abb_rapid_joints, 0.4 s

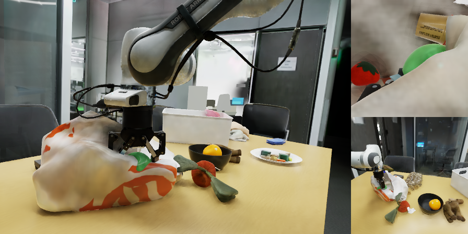R joints -1 12 11 -120 -6 132 -131, 562 91 78, -2 -3 -100, -58 -81 4, 78. Camera 144 500 296, 59 -79 -12, -79 -61 8
MoveAbsJ [-1.4,11.9,11.5,-119.9,-6.2,131.6,-130.8], vmax, fine, tool0;
g_MoveTo 77.6;

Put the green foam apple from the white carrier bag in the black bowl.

MoveAbsJ [-5.4,2.1,8.7,-112.9,-1.1,116.4,-133.2], vmax, fine, tool0;
g_MoveTo 37.2;
